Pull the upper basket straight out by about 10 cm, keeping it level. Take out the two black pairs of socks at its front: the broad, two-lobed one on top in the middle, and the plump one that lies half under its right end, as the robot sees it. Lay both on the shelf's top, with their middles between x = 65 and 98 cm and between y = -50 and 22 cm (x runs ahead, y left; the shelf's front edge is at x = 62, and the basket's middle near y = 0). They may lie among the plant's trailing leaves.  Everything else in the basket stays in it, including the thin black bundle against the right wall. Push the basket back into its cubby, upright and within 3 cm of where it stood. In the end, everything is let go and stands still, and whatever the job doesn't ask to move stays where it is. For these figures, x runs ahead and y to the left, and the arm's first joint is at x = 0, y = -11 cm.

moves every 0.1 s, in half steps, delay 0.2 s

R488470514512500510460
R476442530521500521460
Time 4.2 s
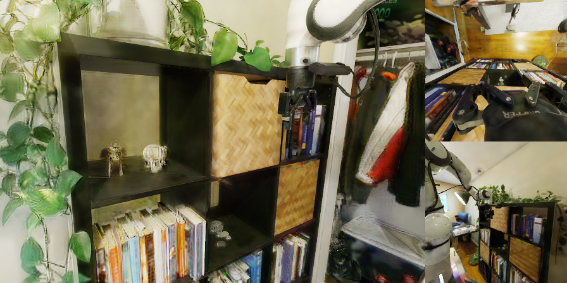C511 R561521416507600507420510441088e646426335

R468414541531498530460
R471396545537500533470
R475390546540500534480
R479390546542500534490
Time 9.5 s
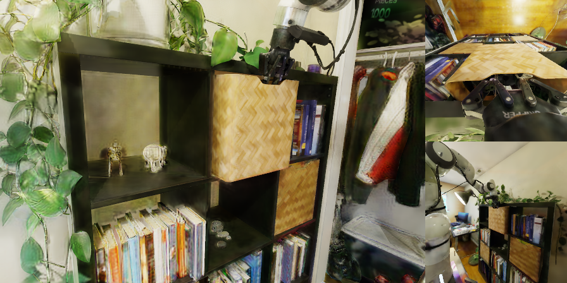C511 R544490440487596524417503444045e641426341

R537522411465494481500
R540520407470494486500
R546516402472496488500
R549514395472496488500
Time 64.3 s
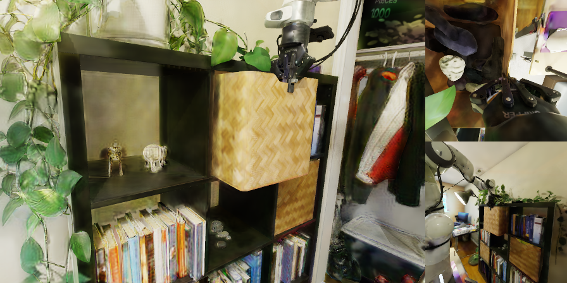C511 R554493419498600498559500419006e644426340

R524472486
R523472488
R521472489
R521472489
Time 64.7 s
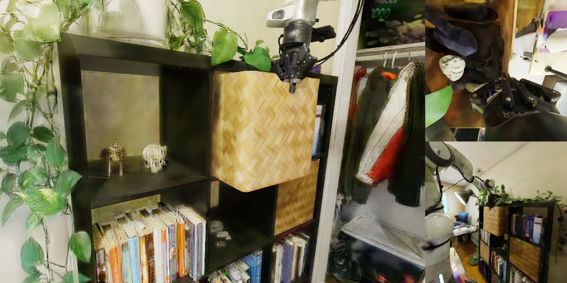C511 R554493418498600499559500419006e645426339

R519472491
R517472493
R512474500
R507480507
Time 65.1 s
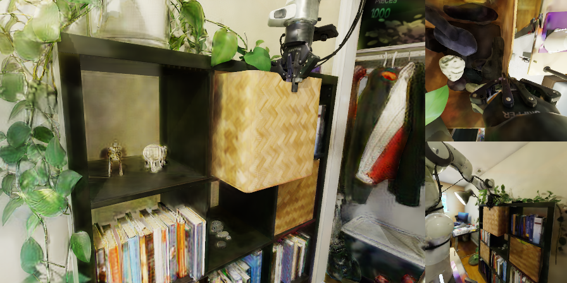C511 R556493416499600498559499420006e646426338

R502488512
R498494514
R494498515
R494498515
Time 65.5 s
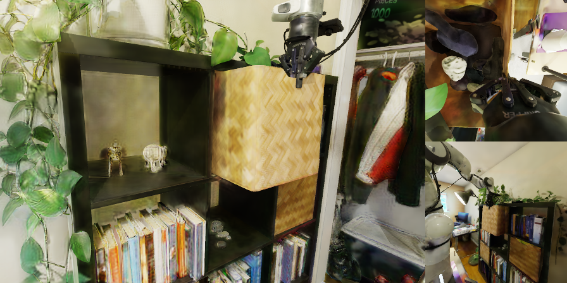C511 R558490415499600498558499419006e648426337

R494498513
R494498513
R494500513
R494500511
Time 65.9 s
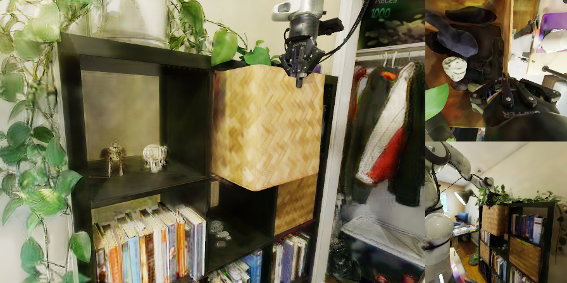C511 R558490415500600499558499419006e648426336

R493502509
R493502507
R493504505
R492504503
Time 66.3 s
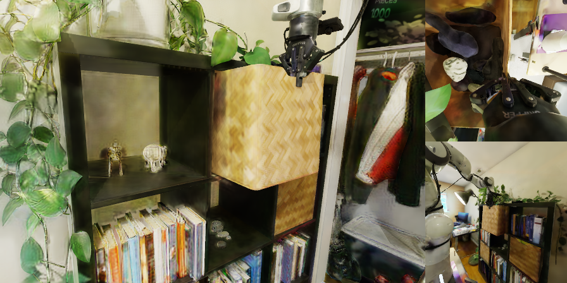C511 R558489416500600499558499418006e647426337

R492504503
R492504503
R494506503
R494506501
R494504501
R494504501
R491504507
R486504514
R481504521
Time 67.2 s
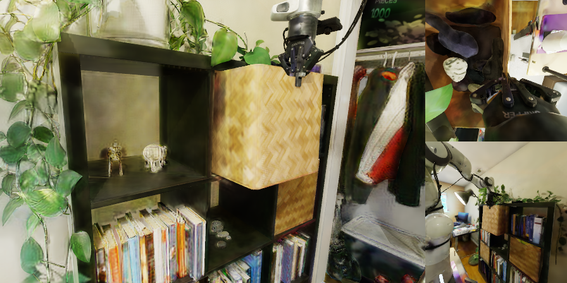C511 R557489417500600499558499418006e647426338

R478504528
R476506530
R479506532
R486506524
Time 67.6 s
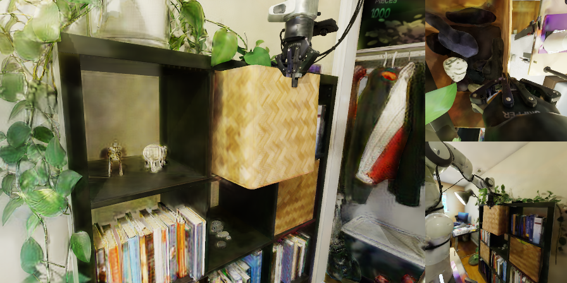C511 R555490419500600500558500419006e645426339

R489506522
R493508517
R495510517
R496512515
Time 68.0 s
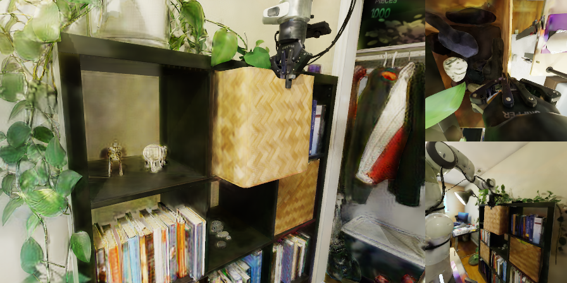C511 R552490422500600500559501419006e642426342

R498516514
R502516510
R503518508
R505516505
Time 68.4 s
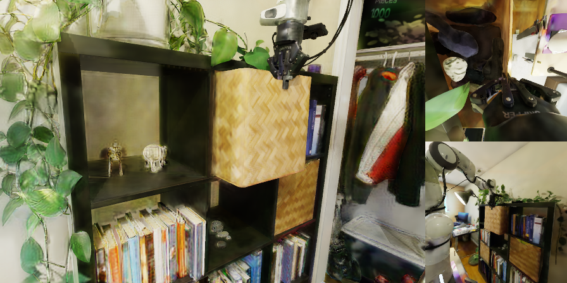C511 R551491424499600501559501419006e641426344

R507514505
R507514503
R507512503
R507512503
R507512503
R507512503
R507512503
R510512498
R513514494
R517516489498502500494
R522518484500502502494
R527520478503502504494
R530522473505502503494
R530522471
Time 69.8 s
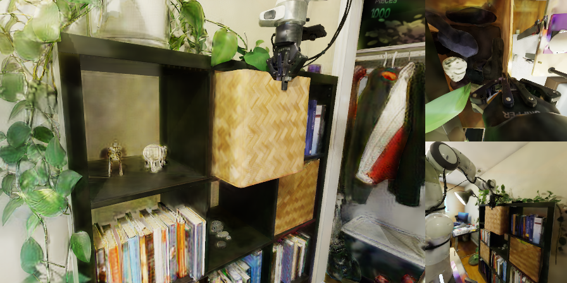C511 R550492424499600501559501419006e641426344

R532520471505502503494
R534518469505502505494
R535520466
R537522464
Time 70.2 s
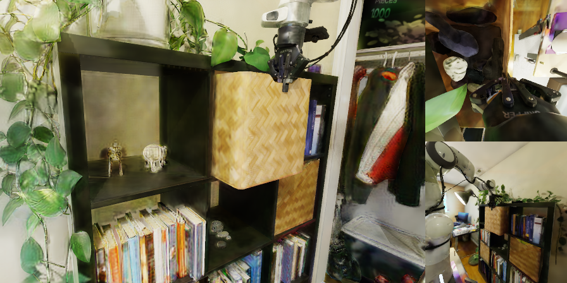C511 R551493424497600503559504420006e643426342

R539524462502502502493
R537522464
R535520466
R534520469
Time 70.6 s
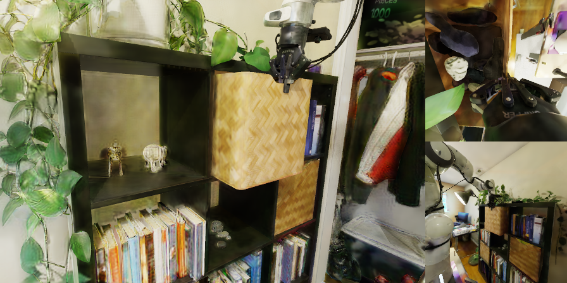C511 R551493423496600506559507420006e645426340

R534518469
R532518471
R532518471
R532518471
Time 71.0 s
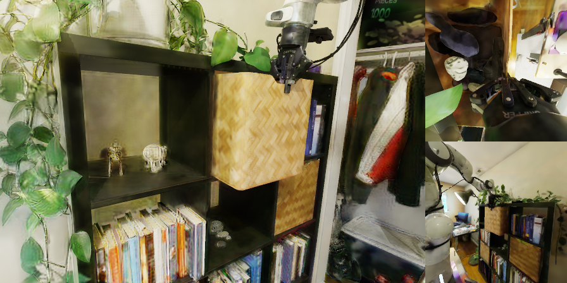C511 R552494422495600506559508420006e646426338

R528516473
R523514478
R514512486
R512512488
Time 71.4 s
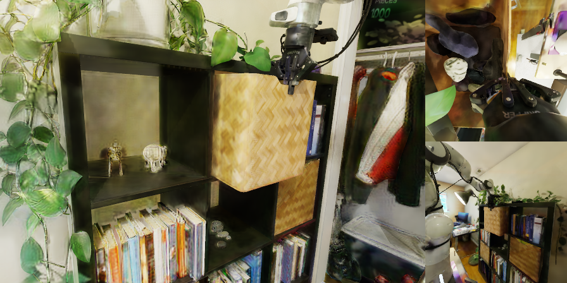C511 R554495420495600508559509420006e648426336

R510510488
R510510488495502497494
R507508491495502497494
R503508495495502497494
R502504498495502497534
R502500498495502497534
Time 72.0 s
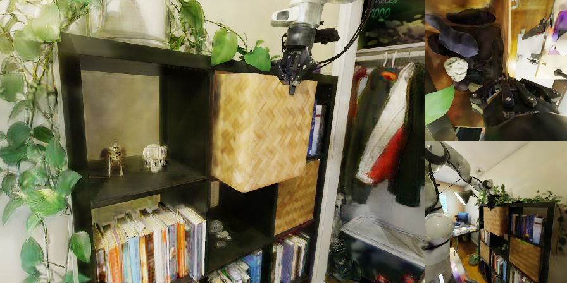C511 R555495420494600508559510420006e649426335

R502502498495502497533
R500510498493502497522
R500518500491502495513
R500524500491502493500
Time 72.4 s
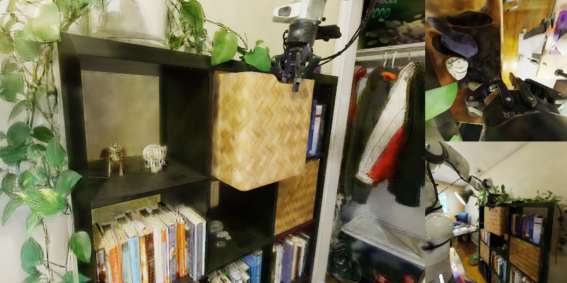C511 R555492420493599510559512420032e650426334

R500528500491502493500
R496526501491502493500
R496524503491502495500
R494516501493502497500
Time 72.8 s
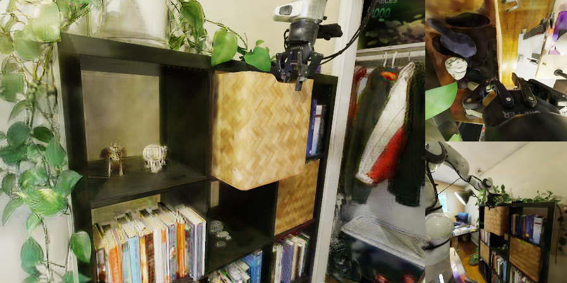C511 R555492420493599509559511420040e650426334

R492506501
R492496499
R494494499
R494494499
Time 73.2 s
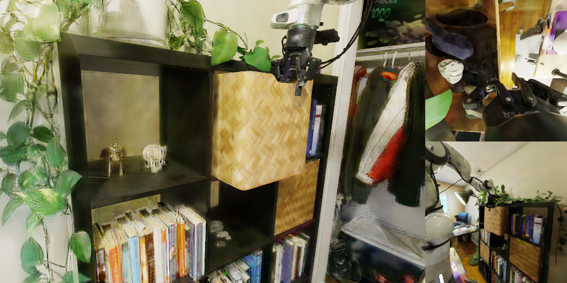C511 R555495420496600506558507419040e648426336

R496496499
R498496498
R498498500
hold
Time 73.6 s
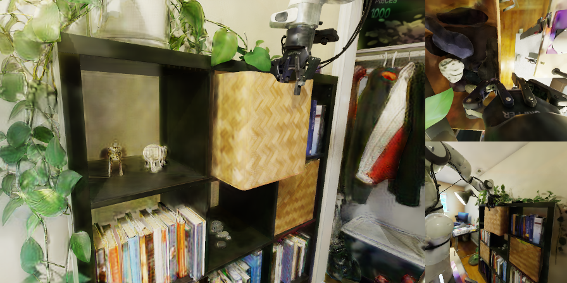C511 R555495420495600505558507419040e648426336

hold
hold
R492494511493500495479
R485490523486500490479
R483490521486500490463
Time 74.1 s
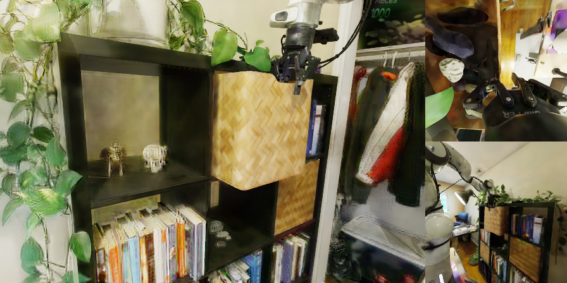C511 R555495420495600505558507419039e647426337

R487496518491498493473
R491498509493498495483
R498500500495498497493
R498500500498498498494
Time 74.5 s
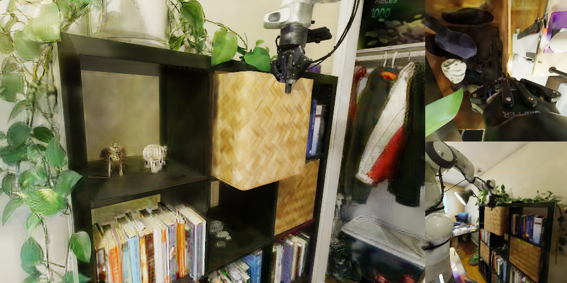C511 R553494423499600501558501418006e643426342

R498500500500498500494
hold
hold
hold
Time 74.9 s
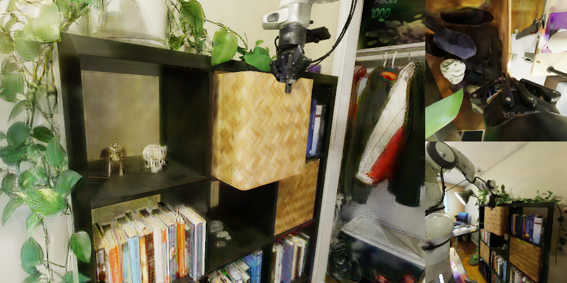C511 R553494423500600500558500418006e642426343

hold
R500492498
R501484496
R503482493
R506480489
R508482487
R510484484
R511488482
R513494478
R515496477
R516500475
R516500475500498500534
R516500475500498500534
R516500475500498500532
R517500481502500500522
R520502485502500500513
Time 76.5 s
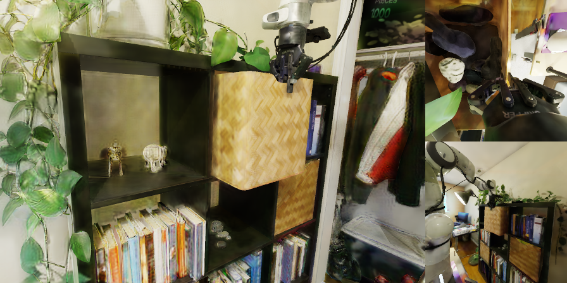C511 R552493422500600499559499419022e642426342

R518502487
R515502492
R508502497
hold
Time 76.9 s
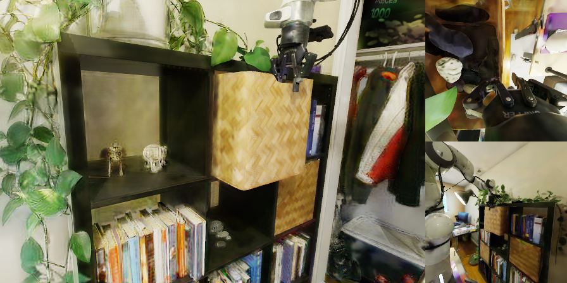C511 R554493420500600499559499419040e644426341

R499502504
R497502507
R497502507
R497502507
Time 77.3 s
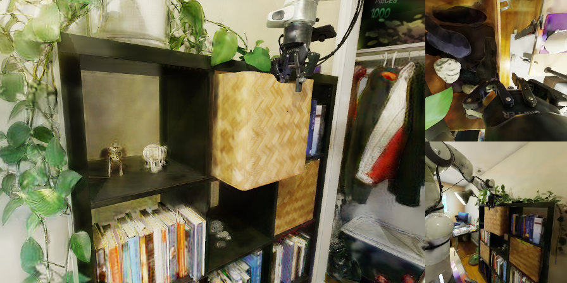C511 R555493419500600499559500419040e645426340

R497474507500506500500
R493446507500510500500
R486436512500520502500
R478434516500530502500
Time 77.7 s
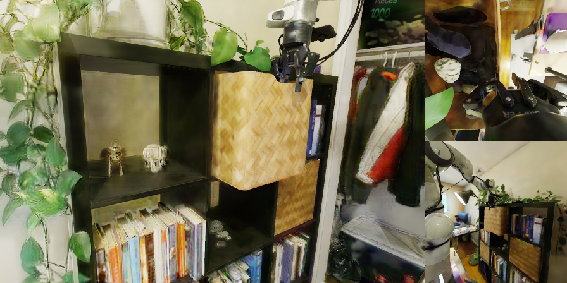C511 R555493419499600500559500419040e645426340

R469454519501538504500
R463472522499544504500
R457488525499548506500
R450496532499550508500
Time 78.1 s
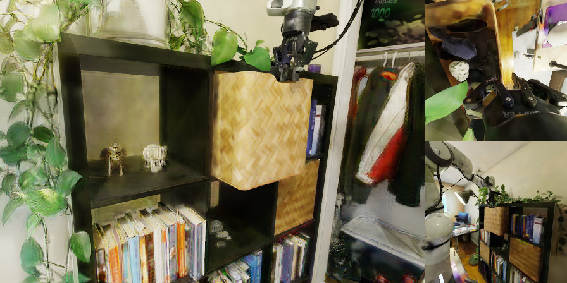C511 R553485421497600503548504412040e645426340

R445498537500550510500
R445498537500550510500
R447496535500548510500
R450494532499542508500
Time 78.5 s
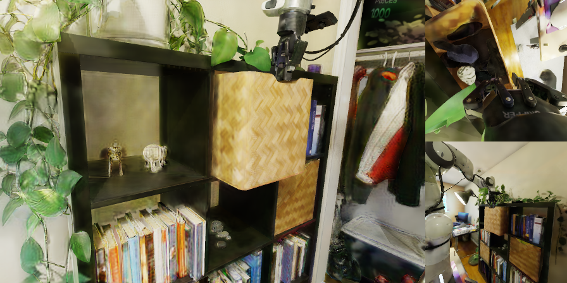C511 R549485424494600505527506404040e643426341

R456494527501536506500
R465492524499526504500
R469494523501524504500
R469494525501524504500
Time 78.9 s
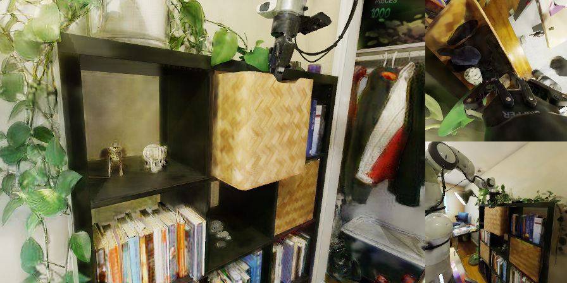C511 R544485426491599507508508401040e641426343

R469494525501524504500
R467494525501524504500
R471494523501522504500
R475496522500516502500
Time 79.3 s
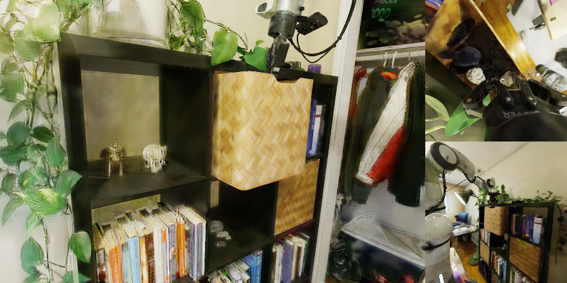C511 R542485428489599508498508400040e640426344

R481496519500510500500
R484494517502506500500
R484494517
R486494514
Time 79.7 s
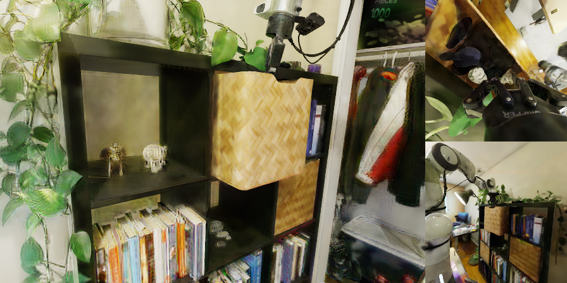C511 R540485428488599509492508401040e639426344

R488496514
R492498511
R497500509
hold
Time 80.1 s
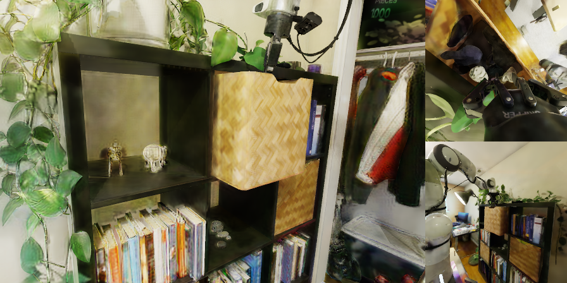C511 R538485430488599510490509401040e638426345

hold
R505498495
R505498495
R505498495
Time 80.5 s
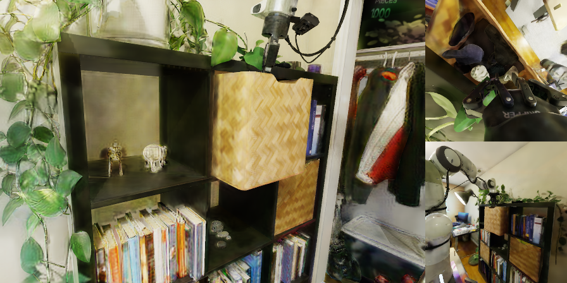C511 R538485431488599510490509401040e637426346

R505500495
R505500495
R505498495
R505498495
R503498495
R504498497
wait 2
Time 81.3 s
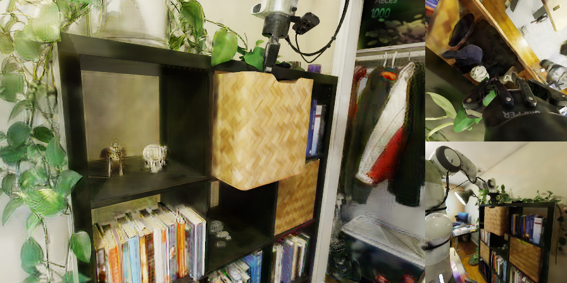C511 R538485431489599510490509401040e637426346

hold
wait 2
R511502492497486496500
R520502487497470492500
R528498484497458492500
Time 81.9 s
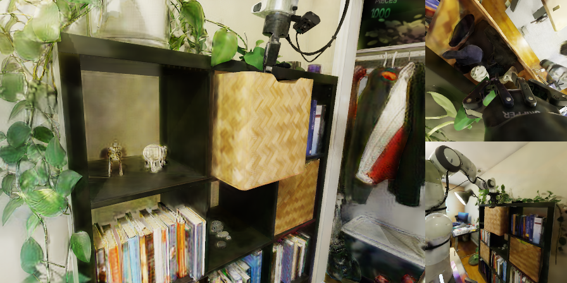C511 R538484430489599510490509401040e638426346

R530496483495452493500
R532494483495448493500
R531496481493448493500
R529496479493446493500
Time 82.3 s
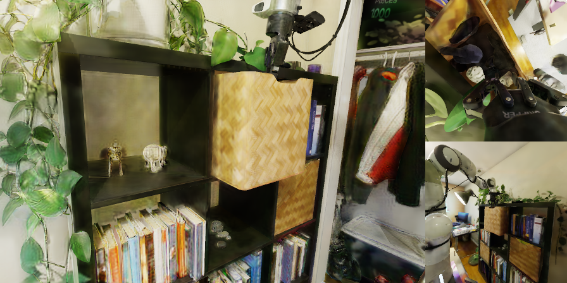C511 R542485428493600507509508401040e638426345

R527496478493446493500
R525498478493446495500
R521500481493446495500
R519516481493454497500
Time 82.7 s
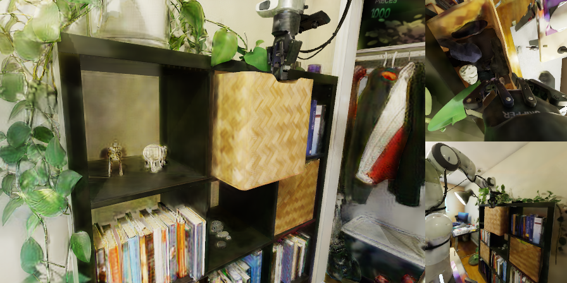C511 R548484425498600503534504406040e639426344

R517530481494462499500
R514550484496470501500
R510562486496478501500
R504550489499484504500
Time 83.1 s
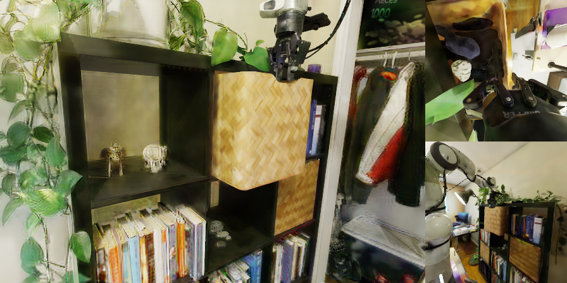C511 R551486423501600501553500415040e640426344

R497534494501490506460
R493516497501492508460
R494506499503494508462
R492502499503494508473
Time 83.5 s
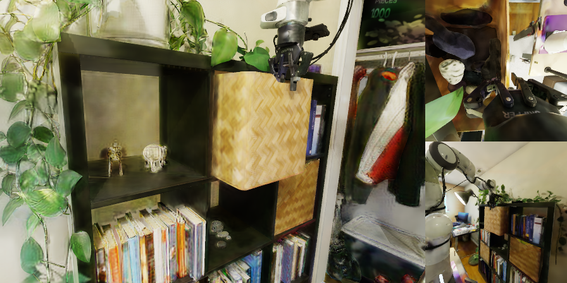C511 R553493422503600499558497418032e641426343

R492504501501496508483
R496504499501496506493
R495504497499498504494
R495504497498498502494
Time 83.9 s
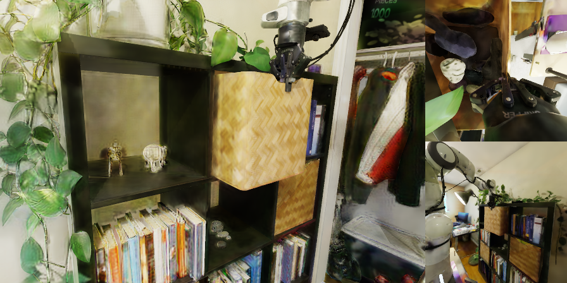C511 R553493422501600500559499419006e642426343

R495504497
R495504497
R495504497
R495504497
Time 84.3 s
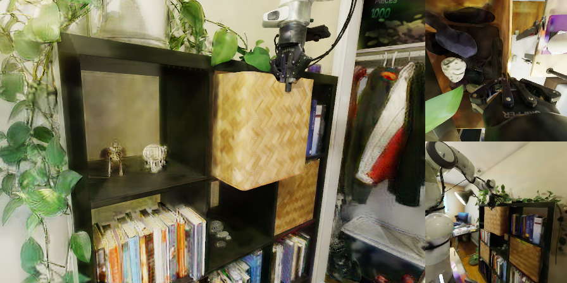C511 R553493422500600501560500420006e642426342

R496496499
R494486499
R494478499
R494470499
R497470496
R499468494
R502468490
R506468485
R506468485
R509468478
R512468474
R512468474
R514468474
R516468471
R516468473
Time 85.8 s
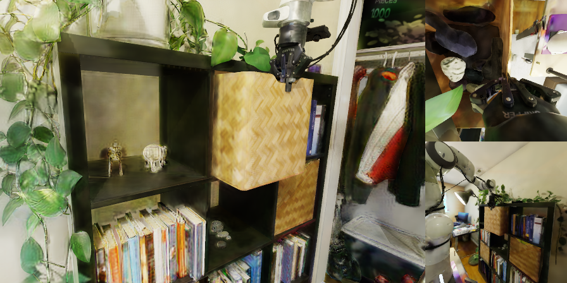C511 R553493422499600500560500420006e643426342

R514468476
R515468477
R515468479
R513468482
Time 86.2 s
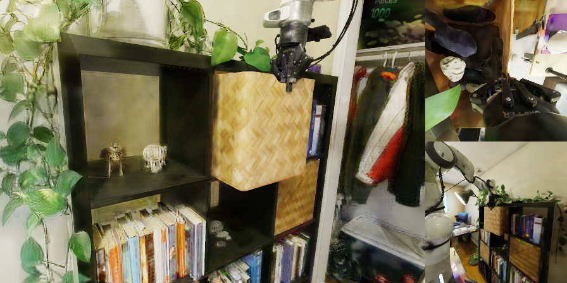C511 R553493421499600500560500420006e643426341

R508470489
R504470497
R502470502
R501470504
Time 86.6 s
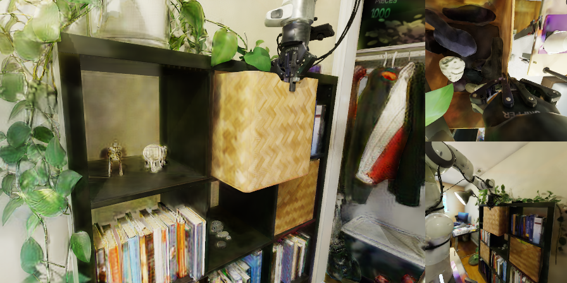C511 R554492418501600498560498420006e644426340

R499472506
R497478507
R495484509
R496490511
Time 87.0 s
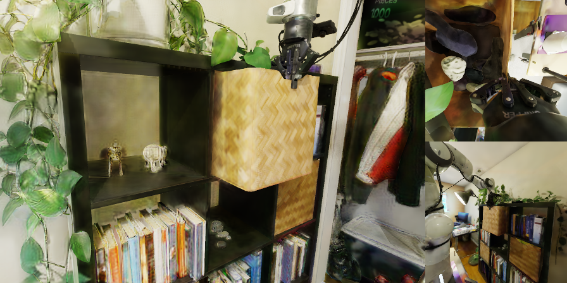C511 R555490417500600499560499420006e645426339

R494494511
R496496511
R494498511
R494498511
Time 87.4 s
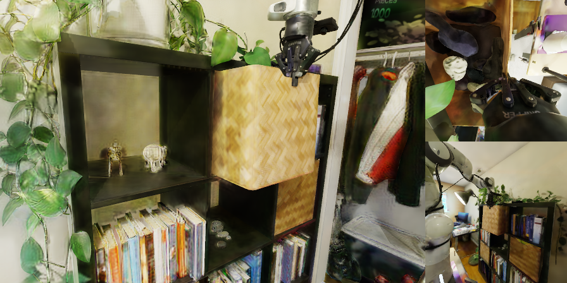C511 R555489417500600499560499420006e645426339

R493500509
R495502509
R495502509
R497504507
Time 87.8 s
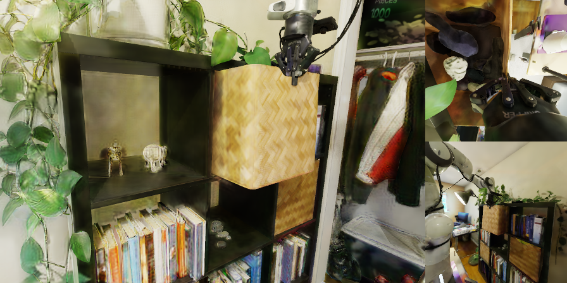C511 R555488417500600499560499420006e645426339

R497504507
R497504507
R492508513
R487512520
R485512523
R487518518
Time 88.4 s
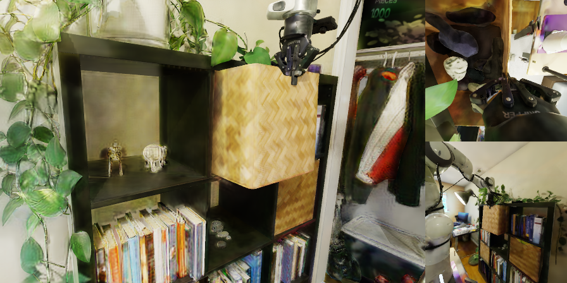C511 R555488418500600499560499420006e645426339

R490524516
R494528511
R497532509
R499536504
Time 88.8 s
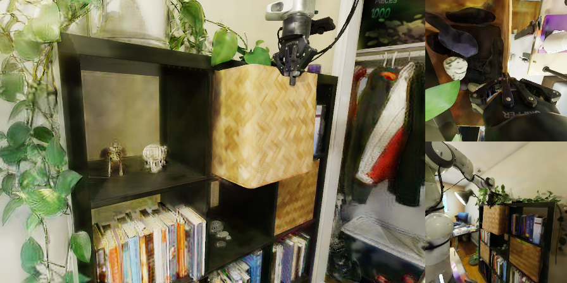C511 R554488419500600499560499420006e644426340

R500540502
R500540502
R500540502
R503538504
R503536504
R503536504
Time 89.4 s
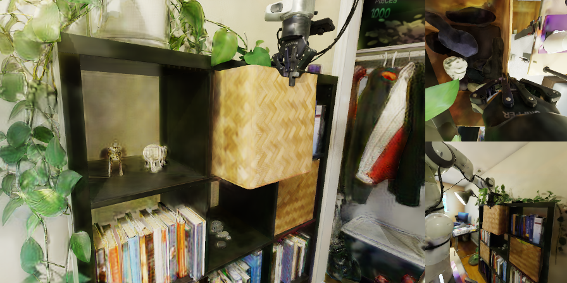C511 R554489419500600499560499420006e644426340

R505536503
R505536503
R505536503
R503542504
R503548506
R503554506
R503558506
R503554506
R503554506
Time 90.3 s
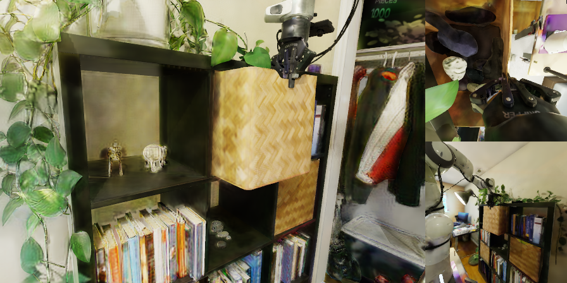C511 R553490419500600499560499420006e644426340

R503554506
R503552506
R503548506
R503548506
